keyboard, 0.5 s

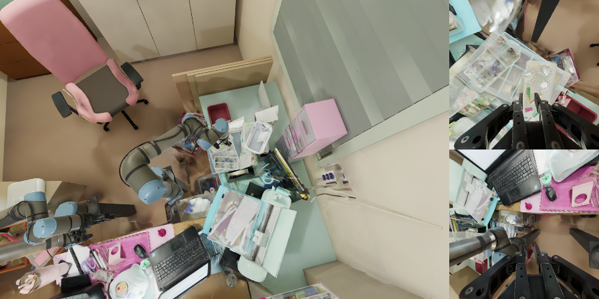R -604 1201 -41, 42 91 8, -86 42 -29, 22. L -5 1369 439, 0 100 0, -73 0 68, 29. Camera 1547, 0 96 27, 100 -1 0

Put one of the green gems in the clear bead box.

R> x1 L> f21 s1 e2 x1
